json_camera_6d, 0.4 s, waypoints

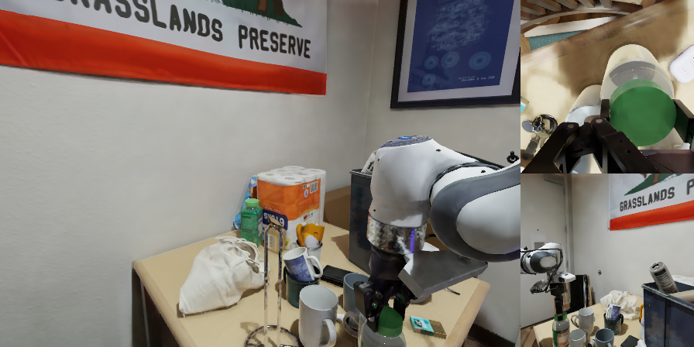R 240 280 482, 5 97 26, -94 13 -32, 60. Camera 526, 1 -98 -20
{"arm": {"position": [0.240, 0.280, 0.482], "rotation": [0.339, 0.225, -0.913, -0.940, 0.131, -0.316], "gripper": 0.060}}

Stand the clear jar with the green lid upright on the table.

{"arm": {"position": [0.240, 0.281, 0.481], "rotation": [0.338, 0.225, -0.914, -0.940, 0.129, -0.316], "gripper": 0.088}}
